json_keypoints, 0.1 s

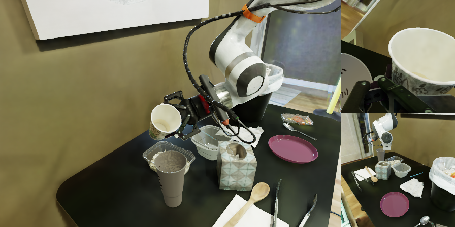R 603 276 270, 49 82 -28, 69 -17 70, 80. Camera 214 607 581, 63 -61 -47, -71 -70 -5
{"arm": {"points": [544.5, 176.7, 304.6, 568.6, 284.1, 235.2, 638.1, 267.1, 305.7]}}

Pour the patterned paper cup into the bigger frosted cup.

{"arm": {"points": [582.6, 169.4, 305.9, 581.6, 282.1, 241.1, 671.7, 260.3, 279.2]}}
